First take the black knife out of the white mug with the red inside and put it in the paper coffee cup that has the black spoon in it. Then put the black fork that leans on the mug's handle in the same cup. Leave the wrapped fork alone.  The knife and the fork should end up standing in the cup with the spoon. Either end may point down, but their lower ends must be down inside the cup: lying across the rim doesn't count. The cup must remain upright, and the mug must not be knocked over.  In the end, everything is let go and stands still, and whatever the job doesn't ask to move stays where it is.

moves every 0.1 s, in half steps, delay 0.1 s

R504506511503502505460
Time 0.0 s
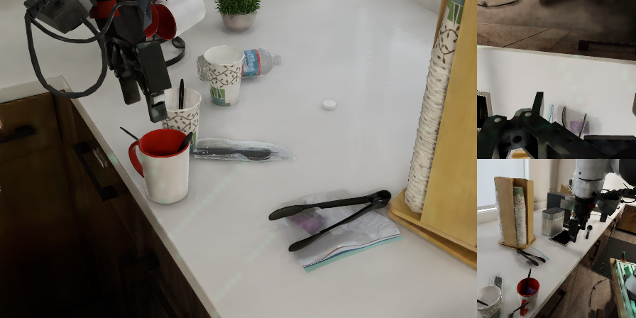C536 R471618436516597484450522584088e407525342

R510512524509504508460
R519524546516508515460
R525534565523512522460
R531542578526516529467
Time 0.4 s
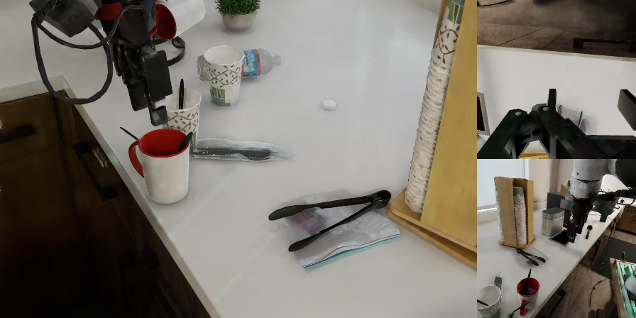C536 R472620439513598488451517585061e409525344

R538544588527516533477
R535536577524514528487
R537534581523512530500
R536534585525512531500
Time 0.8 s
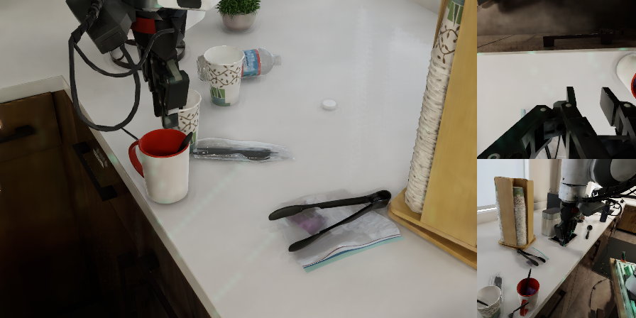C536 R476627449500600500457500590032e417523351

R532528576522510528500
R535530579522512528500
R538532586523512530500
R535528577522512528500
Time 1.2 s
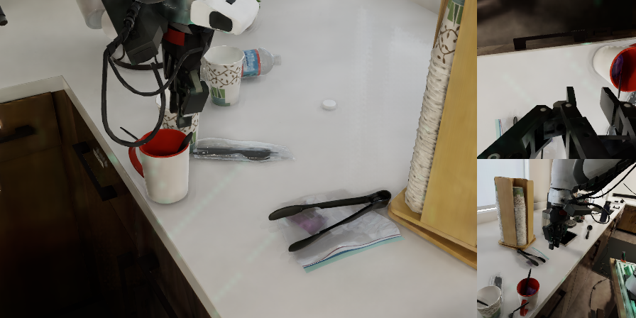C536 R479632459487598512464484592032e427523358

R535532577522512528500
R534534575522510528500
R531530570520510526500
R527522555515506519500
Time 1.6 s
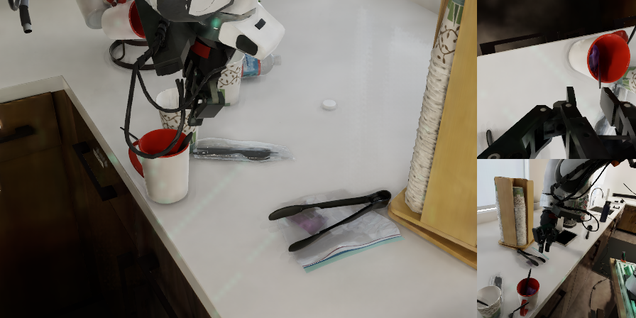C536 R482637469475594522473471592032e435525366

R521520546513506517500
R515516541514506515500
R512514537512506514500
R513514533512504512500
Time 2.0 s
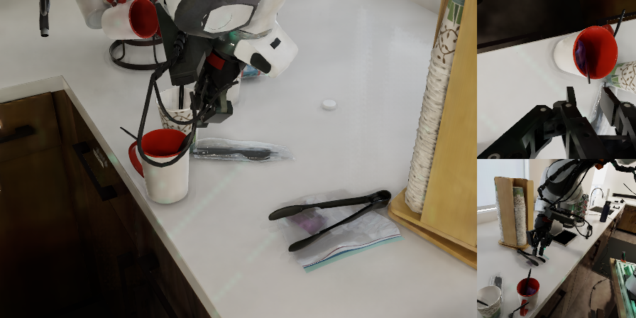C536 R484642475468590528479464591032e441527371

R513512529510504512500
R512508522509504508500
R511508520509504508500
R507508519509502508500
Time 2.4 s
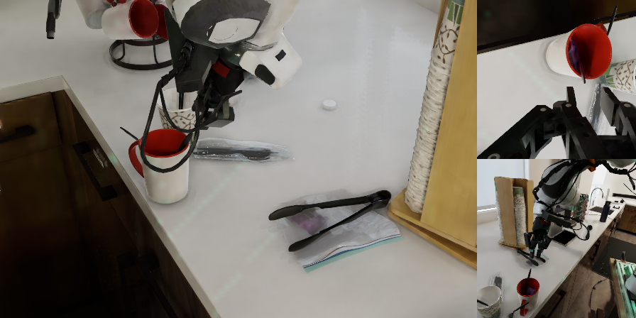C536 R484644477464588532482460590032e444528374

R505508519509502508500
R507506517507502507500
R510502514505502505500
R510498512506502503500
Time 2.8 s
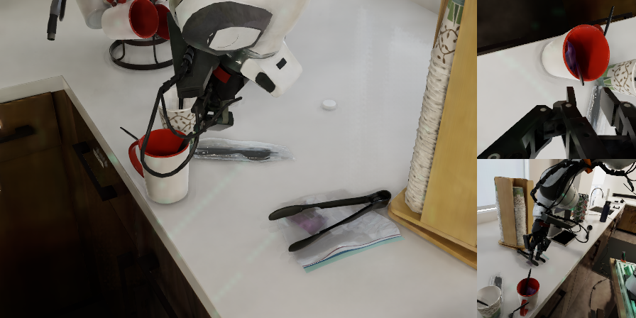C536 R484646478462586533484458589032e445529375

R510496510506502503500
R509494510
R509494510
R509496508
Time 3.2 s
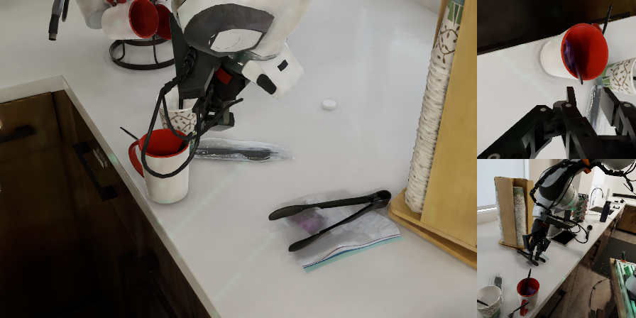C536 R484646479461585535485457589032e446529375

R505498505
hold
hold
hold
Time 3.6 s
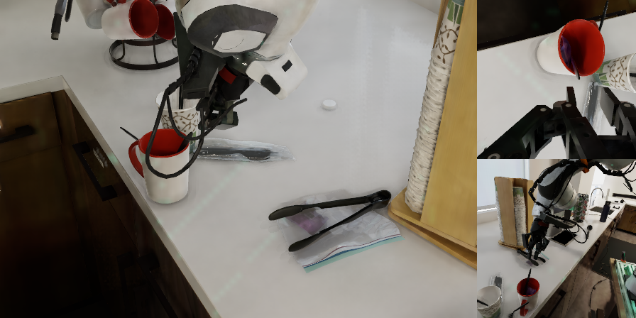C536 R485646480461585536486456589032e447529375

hold
R496498499
R496498499
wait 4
R494508501
R489516504
R482530511
R479544515502500500500
R479552517
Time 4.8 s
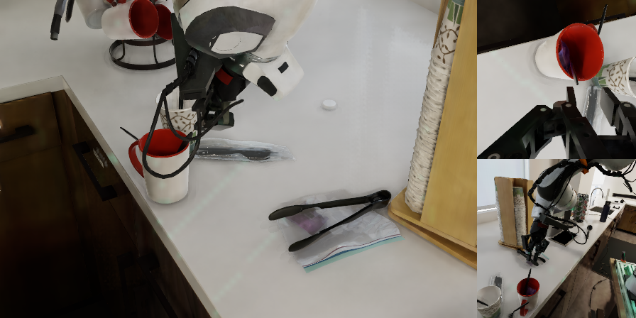C536 R483647481460584536486455588032e447530376

R481554517
R485550514
R488538510
R490530509
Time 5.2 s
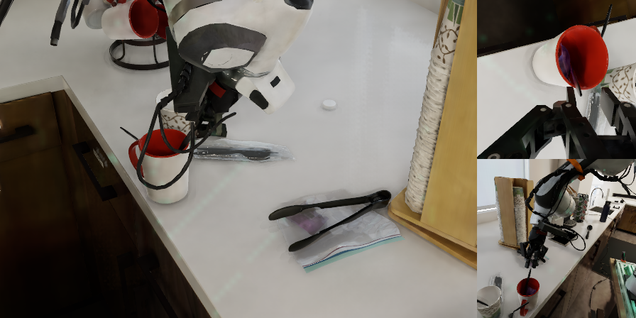C536 R480653483458583536486455588032e450532379

R492526509
R492524509
R492526509
R493522507
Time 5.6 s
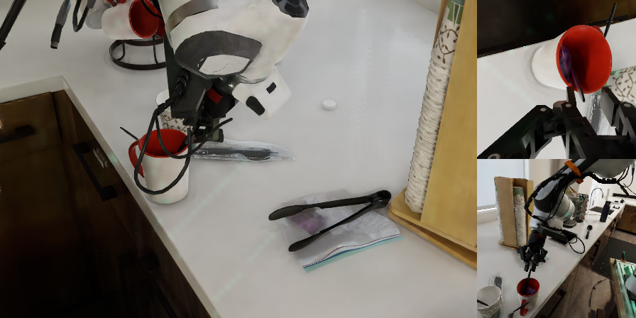C536 R479656484458583537486455588032e451533381

R495522507
R495522507
R497518506
R497514504
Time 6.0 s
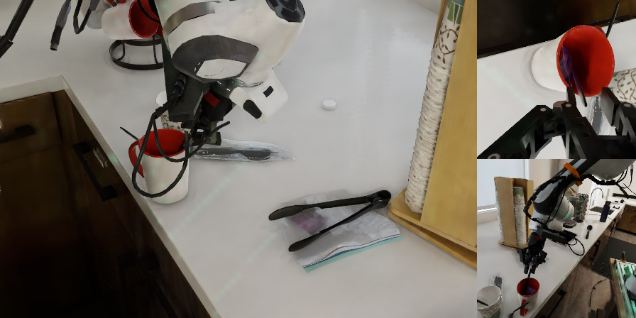C536 R478658485458583536487455588032e451533382

R499512504
R500510502
R500508502
R500508502
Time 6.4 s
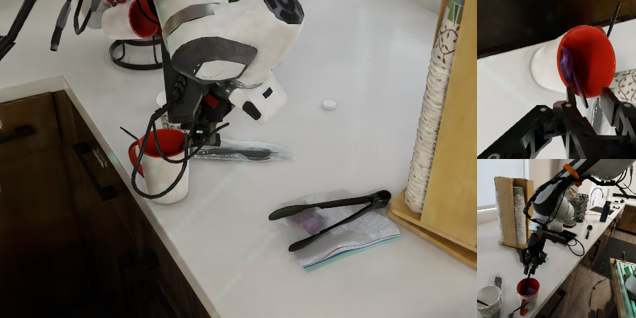C536 R478658485458583537486455588032e451534382

R498508502
R498508498
R501506496
R503502494
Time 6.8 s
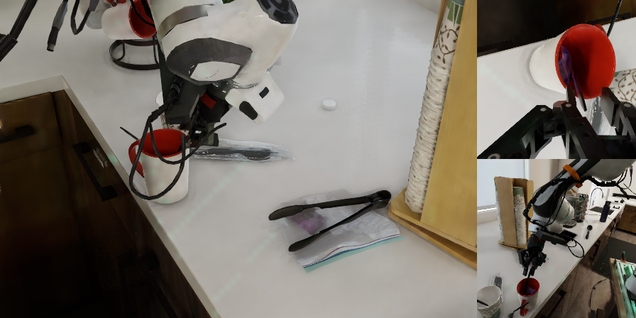C536 R477659486460584537486455588032e451534383

R505500495
R503498496
hold
hold
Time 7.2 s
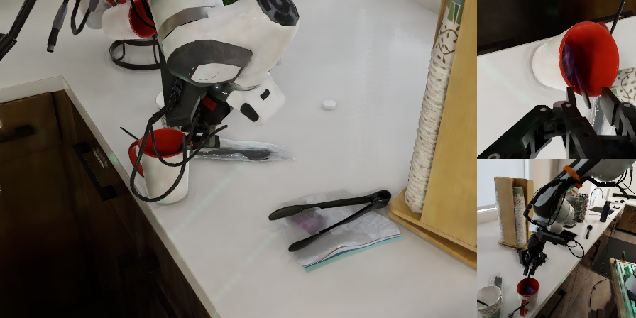C536 R478660486461584537486455588032e451534383

R498496500
hold
hold
hold
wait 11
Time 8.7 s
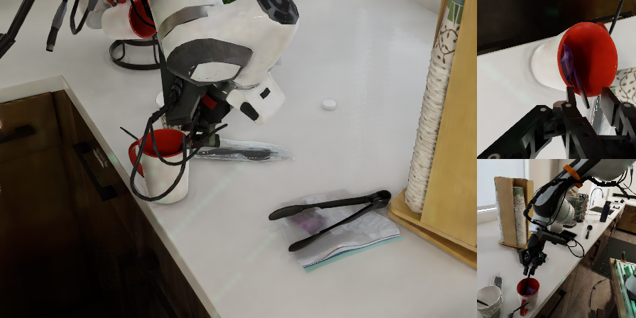C536 R478659486461584537486455588032e451533383

hold
hold
R500500500500500502468
R500500500500500502468
R500500500500500500471
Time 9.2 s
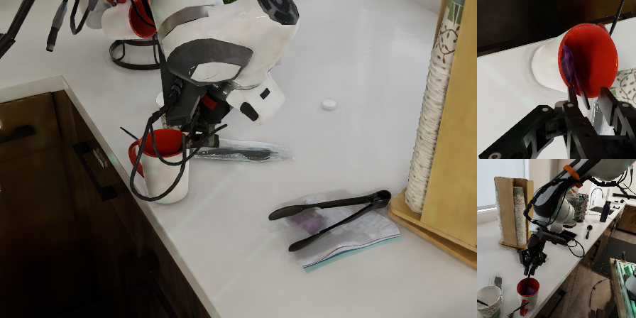C536 R478659485460584537486455588024e451533383

R502500502500500500481
R502500502500500500491
hold
hold
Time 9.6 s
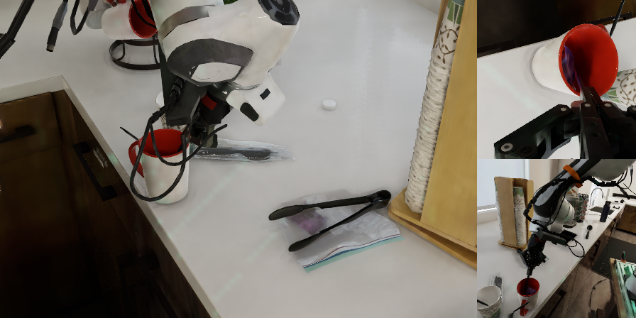C536 R478659485460584537486455588003e451533382

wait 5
R504486501
R507474497498500500498
R511446494494500497498
R516424489490498496498
R516394491487492492498
R513374496486486487498
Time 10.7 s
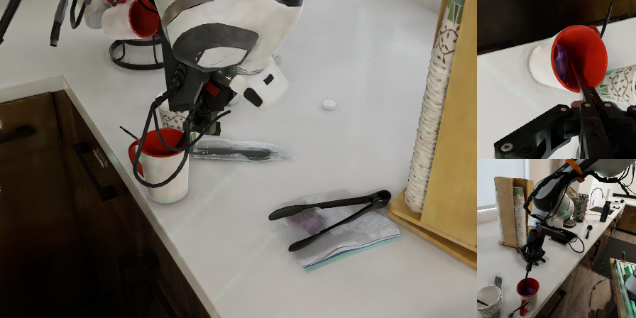C536 R479652486460585535484456588003e449532380

R507362507484478485498
R503358519483470481498
R509388542487464482498
R515422564491458482498
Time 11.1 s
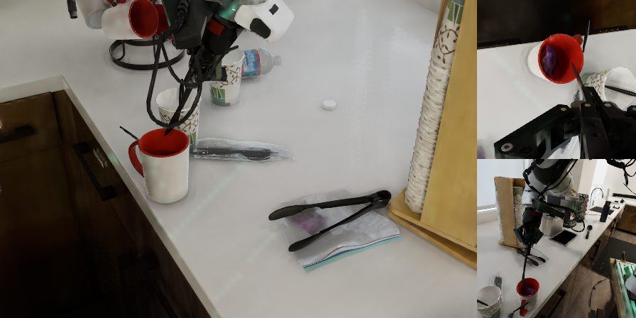C536 R480631487463589525470463588003e445529376

R516464560494468487498
R524500575496464489498
R530522588497458491498
R527528582499464494498
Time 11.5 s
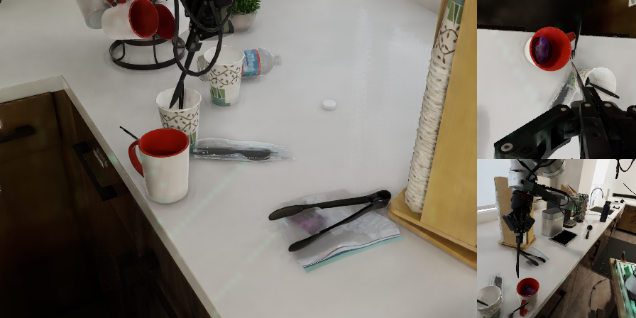C536 R482621493467593517452468582003e446531380

R529528590501462494498
R530524586503460494498
R528518584503460494498
R521516567503472496498
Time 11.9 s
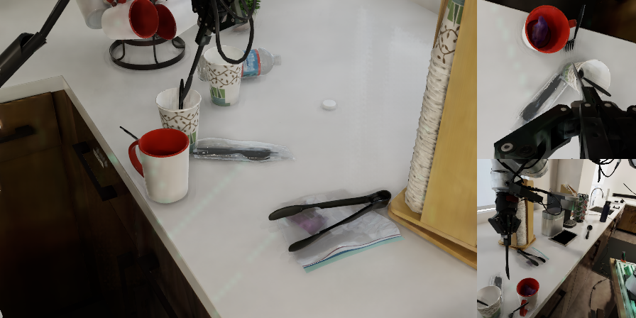C536 R485623503467594511438469572003e453538390

R518516560503476496498
R517516554501476496498
R514514549501476496498
R512514547501480496498
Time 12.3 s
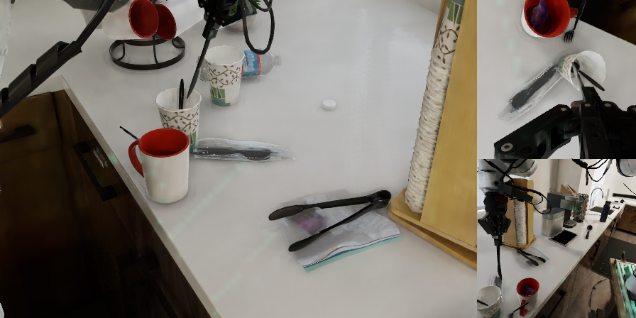C536 R487623510467594508430470564003e457545396

R511516544503482496498
R510516536503484496498
R510516534500486498498
R509514532500486498498
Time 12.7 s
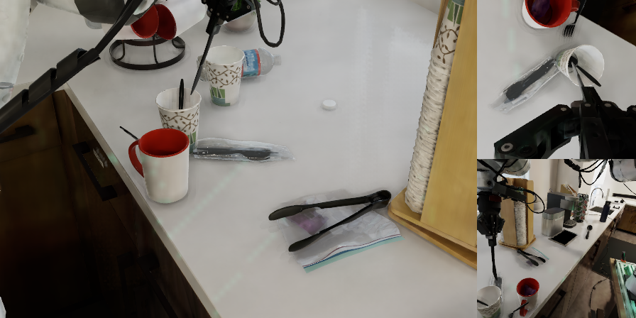C536 R488623514468594507425470559003e459549401

R508514534500486498498
R507516530500488498498
R506516525500490498498
R505516521500492498498
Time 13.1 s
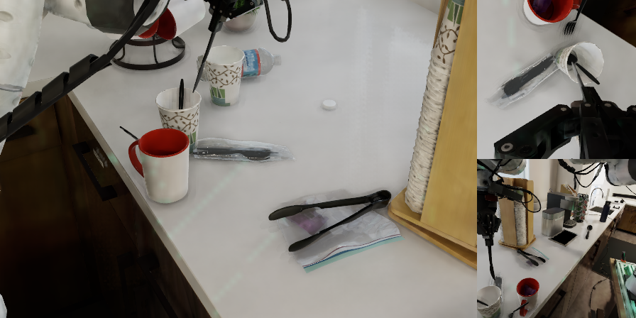C536 R489623516468594506423470557003e460553403

R503514517500494498498
R502514514500494498498
R500514512500494498498
R500514510
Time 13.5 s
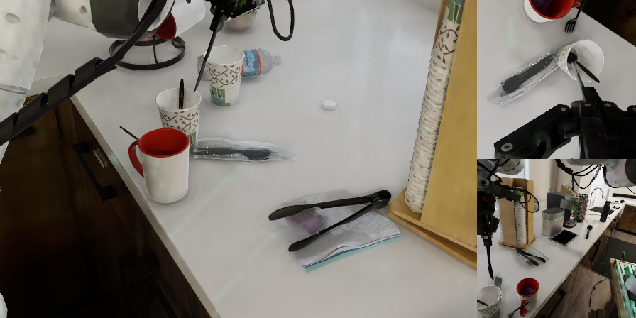C536 R490624517468595505422471555003e461554405

R501510508
R501506504
hold
hold
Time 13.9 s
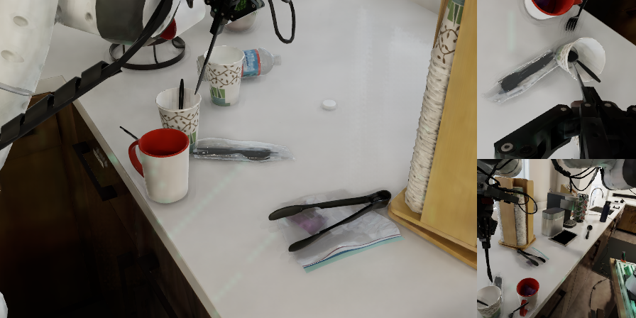C536 R490626518468595505421471554003e461556406

R498496498
R498496498
R498498498
hold
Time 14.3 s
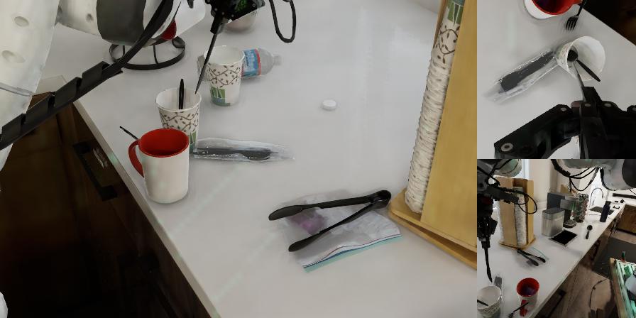C536 R490625518468595505421471554003e461557406

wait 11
R494508499
R490516500
R483532503
R481544507
R478562510
R476574510
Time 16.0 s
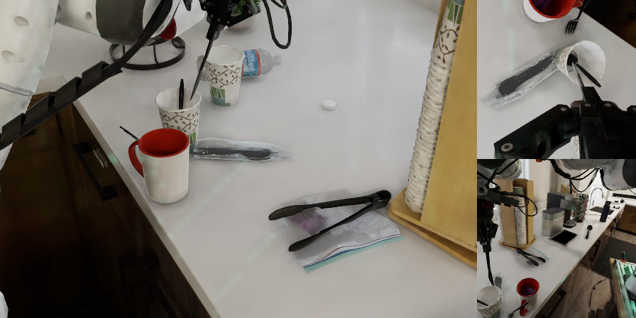C536 R487629518468595503421471554003e461556406

R474584510
R474584508
R481566507
R485556507
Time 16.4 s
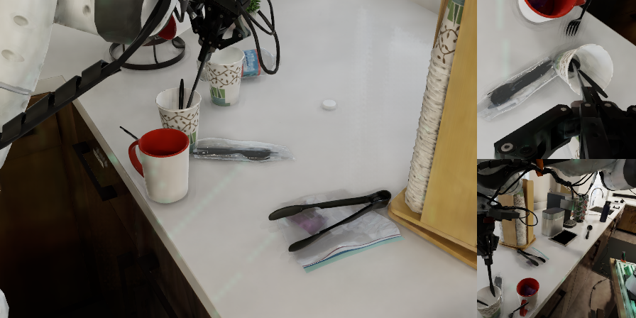C536 R483640519468595503421471554003e460556407

R488548510
R492544511
R494536511
R496532511
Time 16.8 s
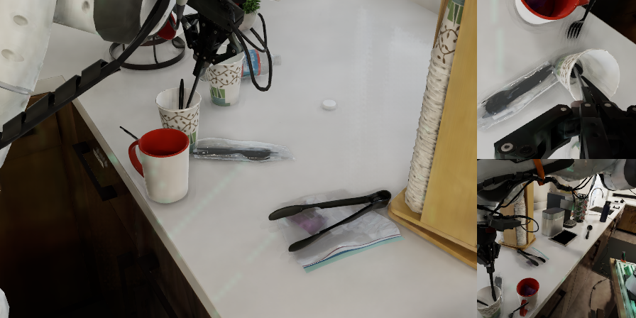C536 R481647518468595503421472554003e460556407

R496530513
R498530514
R495530515
R497526516
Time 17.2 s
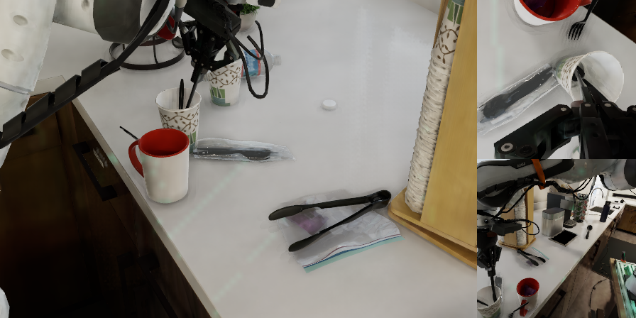C536 R480650518468595503421472554003e460556407

R499526516
R499526516
R501522516
R502520514
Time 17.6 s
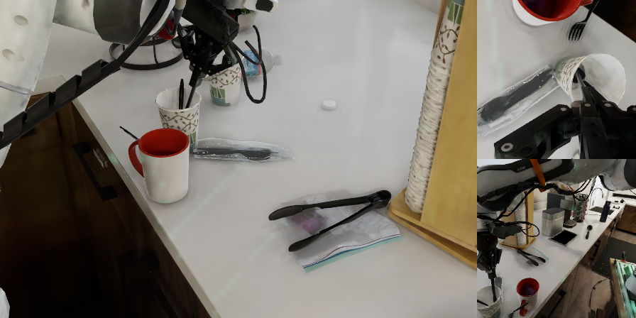C536 R479652518468595503421472554003e460557407

R502516514
R504514515
R504512515
R504512515
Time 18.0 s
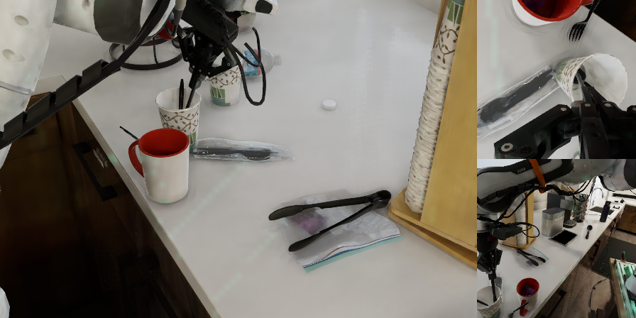C536 R479652518468595503421472554003e460557407

R502512513
R500510510
R501504506
hold
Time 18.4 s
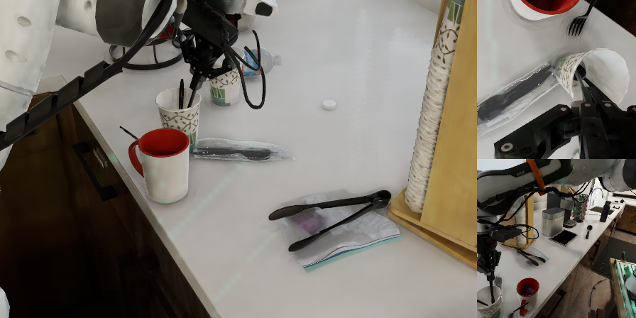C536 R479654519468595504421471554003e460558408

R502496502
R502496502
R502496502
R502496502
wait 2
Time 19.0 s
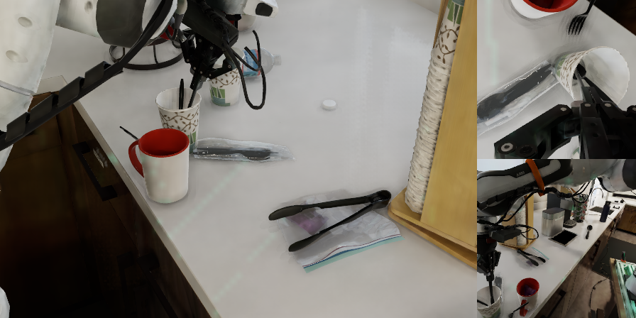C536 R480654520469595505421471554003e460558408

hold
hold
hold
R498500498498500502520
R498500498498500502519
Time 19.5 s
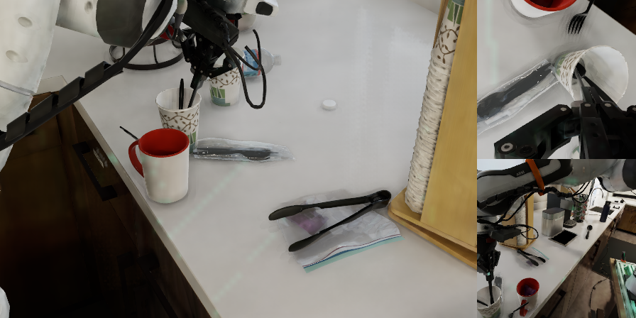C536 R480654520469595505421471554004e460558408

R498500498498500502517
R498500498498500500508
hold
hold
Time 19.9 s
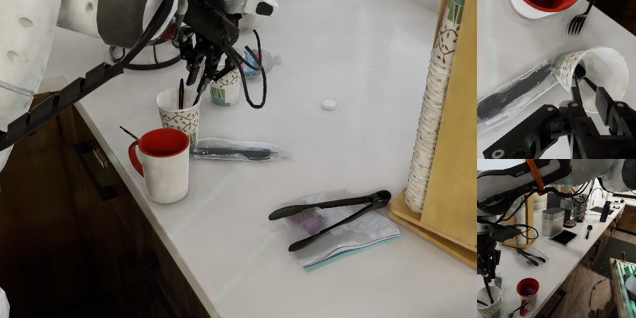C536 R480654520468595504421471554022e460558408

hold
hold
hold
hold
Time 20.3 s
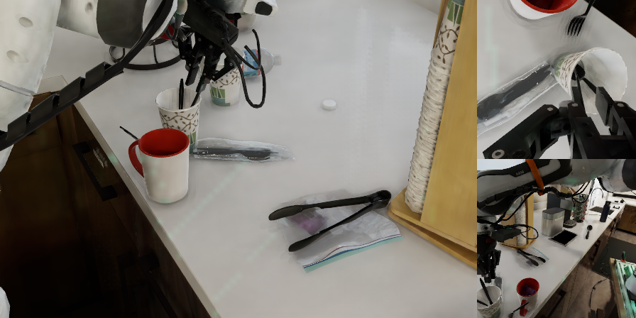C536 R479654520468595504421471554022e460558408

hold
R504488499
R508474499
R513448498
R515426496
R503418482501516494510
R489418468500530490510
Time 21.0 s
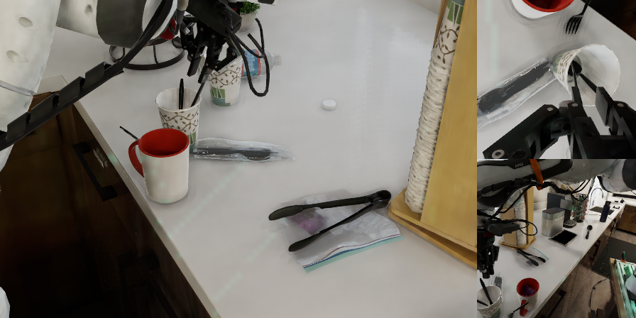C536 R481648521468595504421471554024e460557408

R470440450500542486507
R456466438503548482500
R445488428505552483500
R443500419505554483500
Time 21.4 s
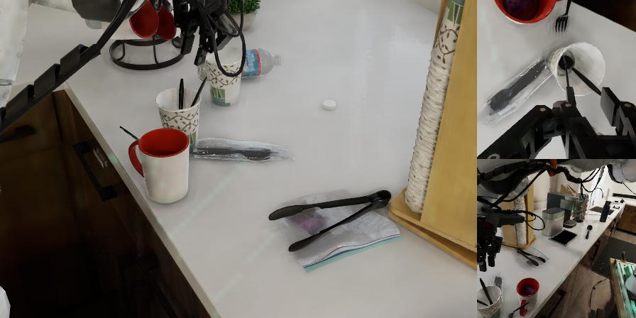C536 R478639519475596510430475567033e455548402

R444504415507556483500
R446502414509556483500
R448500412511556486500
R450498412511556486500
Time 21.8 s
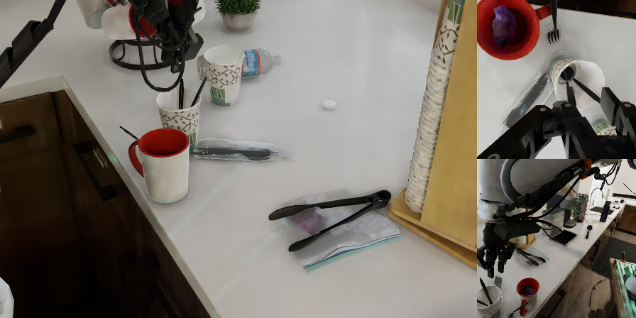C536 R469640513486597518448477582033e446538393

R452498413513556486500
R452498415515556486500
R452498415518554489500
R451498417520554489500
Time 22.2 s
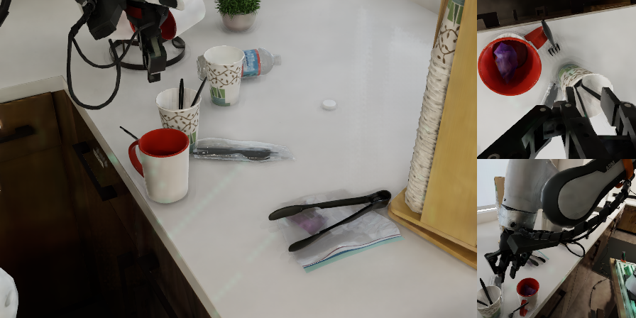C536 R461640506497597525470475592033e438531383

R453498417522554492500
R453496417522554492500
R455498421525552494500
R454498425527552497500
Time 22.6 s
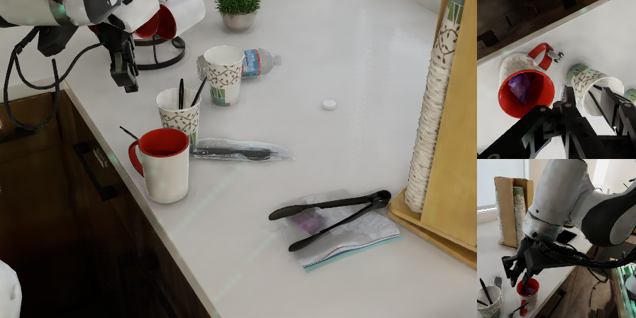C536 R454640499510594533493467594033e432527375

R457506432529550499500
R460510438528550501500
R469520446530548503500
R479526456532548503500
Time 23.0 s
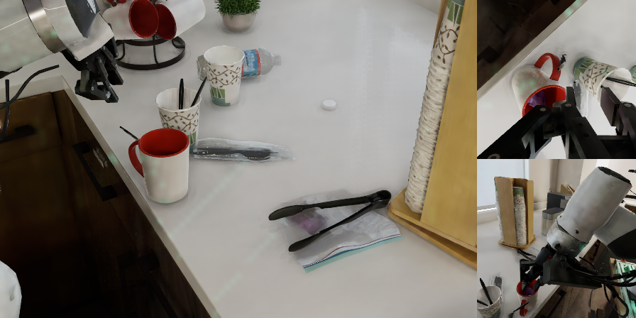C536 R448641493522589541515456588033e429525369

R488520465524534504500
R490522474523530506500
R489520480514524511500
R489518482510516512500
